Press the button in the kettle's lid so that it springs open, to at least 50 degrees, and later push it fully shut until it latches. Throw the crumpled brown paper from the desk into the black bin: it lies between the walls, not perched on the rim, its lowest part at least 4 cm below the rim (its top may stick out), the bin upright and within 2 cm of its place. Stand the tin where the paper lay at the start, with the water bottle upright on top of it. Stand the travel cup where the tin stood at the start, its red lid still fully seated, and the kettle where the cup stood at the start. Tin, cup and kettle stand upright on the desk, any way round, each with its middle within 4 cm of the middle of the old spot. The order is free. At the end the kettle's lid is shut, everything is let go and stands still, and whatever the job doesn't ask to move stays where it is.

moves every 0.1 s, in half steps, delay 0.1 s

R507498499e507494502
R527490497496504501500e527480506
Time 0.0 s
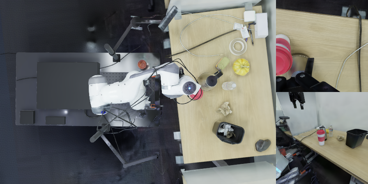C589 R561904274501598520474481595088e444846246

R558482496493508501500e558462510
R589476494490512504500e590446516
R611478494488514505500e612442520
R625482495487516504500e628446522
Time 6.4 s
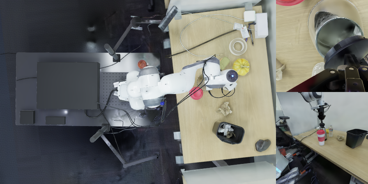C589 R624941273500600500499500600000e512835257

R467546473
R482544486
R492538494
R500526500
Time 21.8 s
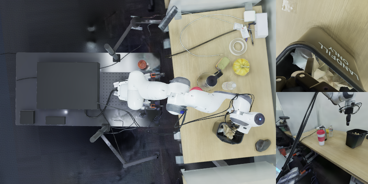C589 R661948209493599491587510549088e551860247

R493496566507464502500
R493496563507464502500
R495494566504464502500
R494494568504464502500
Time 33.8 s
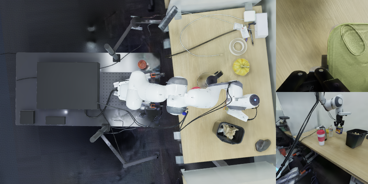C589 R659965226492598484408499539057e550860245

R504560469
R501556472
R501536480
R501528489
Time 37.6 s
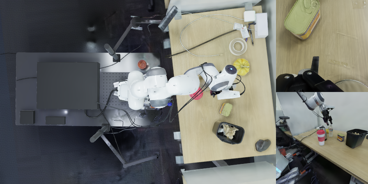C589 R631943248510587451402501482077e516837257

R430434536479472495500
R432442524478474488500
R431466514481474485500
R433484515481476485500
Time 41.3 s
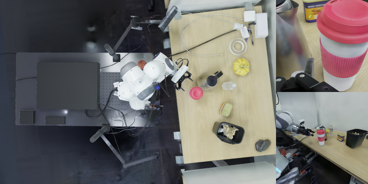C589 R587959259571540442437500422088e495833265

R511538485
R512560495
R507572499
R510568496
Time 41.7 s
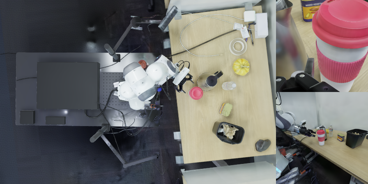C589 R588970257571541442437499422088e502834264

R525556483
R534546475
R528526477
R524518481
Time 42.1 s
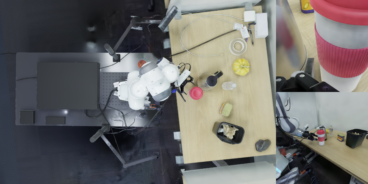C589 R593979253570541442437499423088e519838264

R522512486
R525516480
R522518483
R513510491
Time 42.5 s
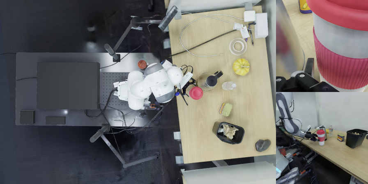C589 R597981250571541442437499423088e524840263

R509506492
R510506491
R512510489
R513512491
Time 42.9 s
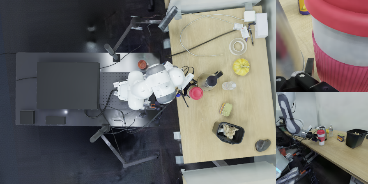C589 R599982248571540442437499422088e526841262

R512510492
R510508491
R506506495
R503504497
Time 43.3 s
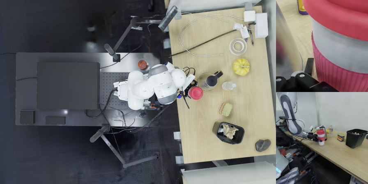C589 R601983247571541442437499422088e528842261

hold
hold
hold
R500502500500500500460
R500502500500500500460
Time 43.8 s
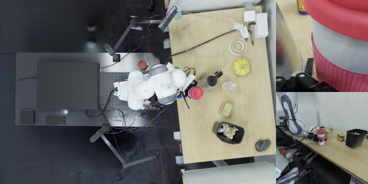C589 R601983247571541442437499422086e528842261

R500500500500500500460
R500500500500500500460
R500500500500500500460
R500500500500500500460
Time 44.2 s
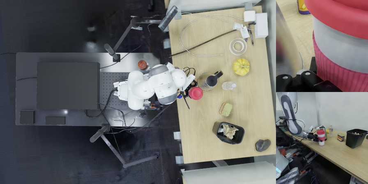C589 R601983247571541442437499422079e526841261

R500452500
R500406500
R501366501
R497372506500502500490
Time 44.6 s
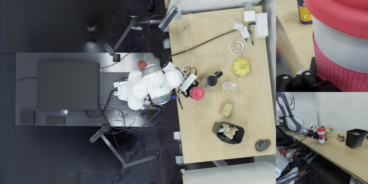C589 R602968247571540442437500422079e512836261

R504386507
R511386512500506500490
R512382516
R513386520499504501490
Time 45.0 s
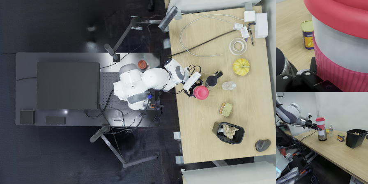C589 R604944249569540440435500424079e485832261

R527408532499508501490
R539426543500514500490
R528466534499508501490
R509490513
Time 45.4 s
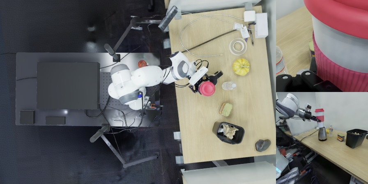C589 R610929257566540436430500428079e477833260

R493502493
R499492499
R501492501
R501494501
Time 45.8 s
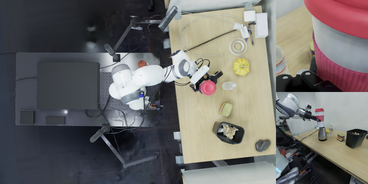C589 R609930256565540436430499428079e478833261

R500496500
hold
hold
hold
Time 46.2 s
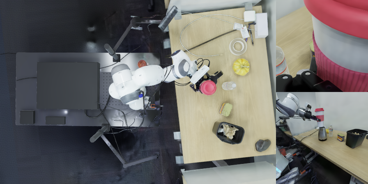C589 R609930256566540436430499428079e479833261

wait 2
R519494521500508500490
R538488541500516500490
R552492561501518501490
R551502556501516501490
R546502548500516500490
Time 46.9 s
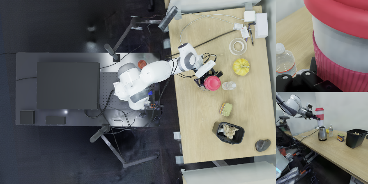C589 R617928264560541431424500435079e491833263

R544500552499518501490
R545504556499518501490
R547502555500516500490
R547502552500516500490
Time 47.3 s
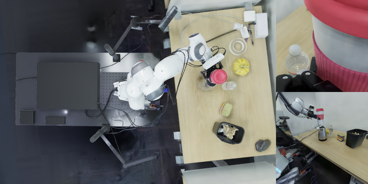C589 R627928276551541424417500445079e512836266

R546502553500516500490
R544502555499518501490
R544504555499516501490
R546502553499518501490
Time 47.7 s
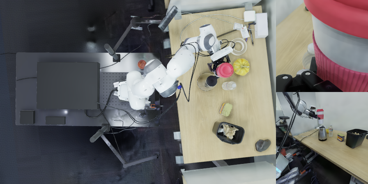C589 R637928286542540419411500454079e529845271

R546504553499516501490
R544516552500518503490
R541526552499520501490
R536540543499516501490
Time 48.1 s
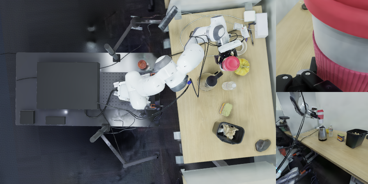C589 R646931296532541414406500465079e542857279

R531552537499510501490
R520560525
R512562516
R508570515500502500490
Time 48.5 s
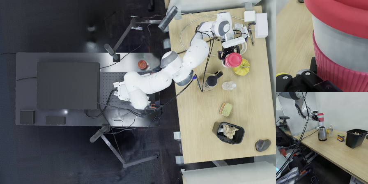C589 R651942302528541413405500469079e551870286

R508572512500504500490
R508570509
R505570509
R505570512497502500490
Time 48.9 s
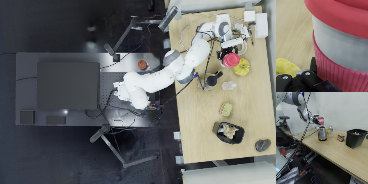C589 R652955303527541413404500471079e554879289

R504570510
R507572510499504499490
R505564509
R504540507
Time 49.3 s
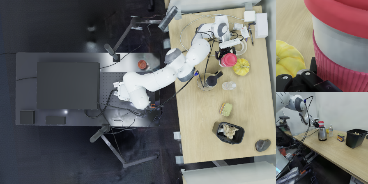C589 R654971305525541412404500472079e557889293

R501532504
R498530504
R500538503
R500532503
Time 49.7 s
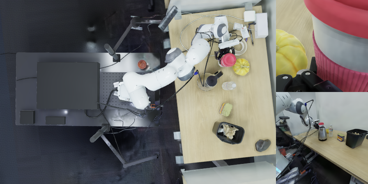C589 R654978305525541412404500472079e558895294

R498522504499502501490
R497516503
R496518501
R496518501
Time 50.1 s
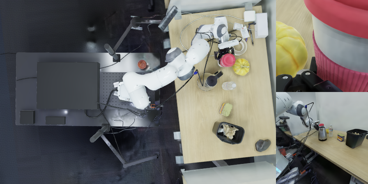C589 R655981306524541412404500473079e558899295

R496518501
R496516501
R496512501
R497506503
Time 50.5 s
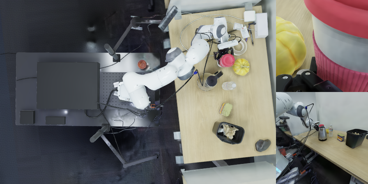C589 R655983306524541412404500473079e558900295

R497504503
R496504501
R496504501
R496504501
R496504501
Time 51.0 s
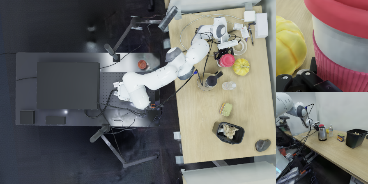C589 R655983306524541412404500473079e558901296

hold
hold
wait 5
R500502500500500500514
R500502500500500500509
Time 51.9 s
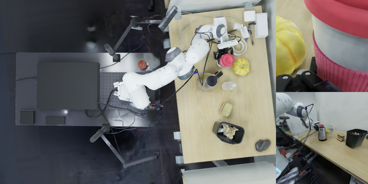C589 R654983306524540412404499473079e558901296

R500502500500500500509
hold
R506490500
R501494499
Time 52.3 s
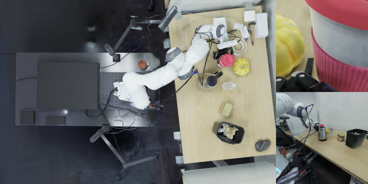C589 R654984306524541412404500473088e558902296

hold
hold
hold
hold
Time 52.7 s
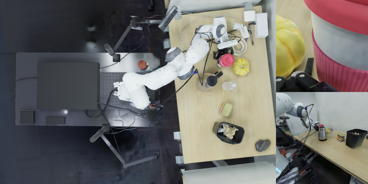C589 R654984306524540412404499473088e558901296

hold
hold
R491468532
R483436564
R478412571508500503500
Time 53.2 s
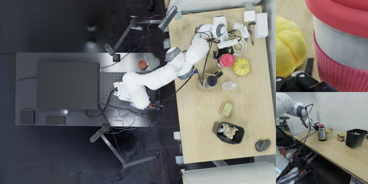C589 R653978311525541412404500473088e557899297

R481420550517502506500
R497432511529502509500
R501436501536500510500
R496436504538498512500
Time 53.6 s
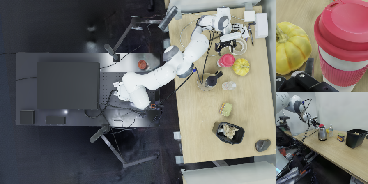C589 R652962319522557421404500473088e554887294

R493434507536500513500
R489448497532508509500
R488458484529514506500
R482476471527522500500
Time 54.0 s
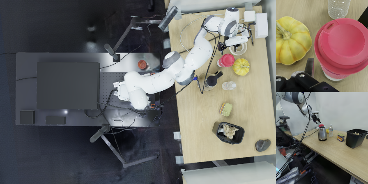C589 R650949318515576436402501478088e553872283

R482484465523528495500
R478490461520530495500
R479492465522530494500
R478490464522530494500
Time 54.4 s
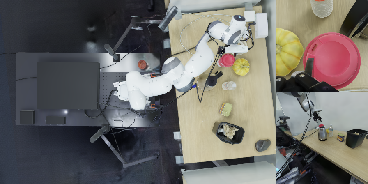C589 R646946310505585447400507501088e550863274

R479488459522530494500
R479488462522530494500
R481490464522530494500
R478488464522530494500
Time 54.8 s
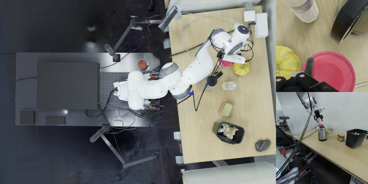C589 R643943302499592460404510525088e545855265

R479490465522530494500
R481488464522530494500
R481488464522530494500
R481488464520530492500
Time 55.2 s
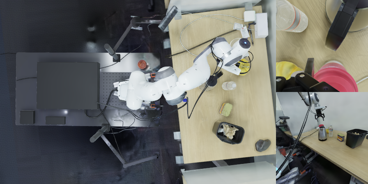C589 R639940294496597475413509548088e537847258

R479488465520530492500
R487494482513516496500
R490494482513514496500
R489494485513518496500
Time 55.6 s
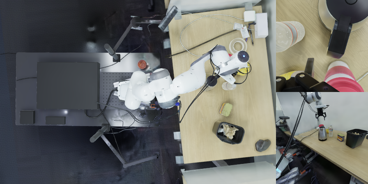C589 R636939288496599486422506562088e528842255

R489490473514518495500
R494492487509508498500
R497498497506508497500
R496498493506510497500
